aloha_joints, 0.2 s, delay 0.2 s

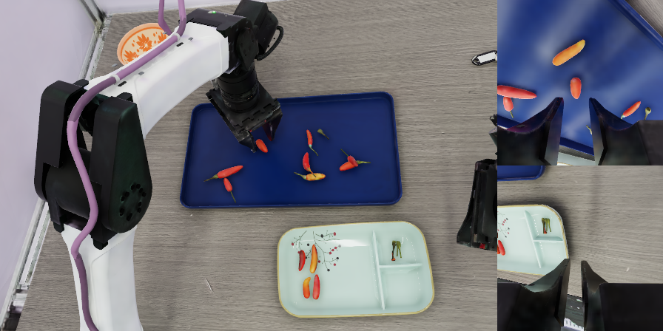R joints 32 70 48 -42 -1 36, 207 -143 103, 36 26 -90, -1 -96 -28, 12. L joints -19 126 100 -60 -8 -57, 395 161 35, 11 11 -99, 62 -79 -2, 30. Camera 0 0 704, 44 22 -87, 10 -97 -20
[-0.336, 2.200, 1.747, -1.045, -0.143, -0.997, 0.35, 0.560, 1.221, 0.842, -0.734, -0.017, 0.636, 0.14]

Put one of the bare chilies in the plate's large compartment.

[-0.327, 2.215, 1.706, -0.979, -0.143, -0.993, 0.36, 0.560, 1.221, 0.842, -0.734, -0.017, 0.636, 0.14]
